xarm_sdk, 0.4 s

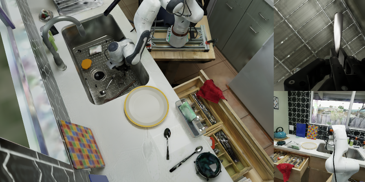R 283 -438 55, -9 14 -99, 19 98 12, 12. Camera 1115 -334 1382, -45 0 -89, -1 100 0
arm.set_servo_cartesian([283.2, -438.3, 55.3, 173.3, -6.7, 169.9])
arm.set_gripper_position(112)

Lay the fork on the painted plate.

arm.set_servo_cartesian([285.1, -441.9, 96.4, 173.1, -7.0, 170.2])
arm.set_gripper_position(0)
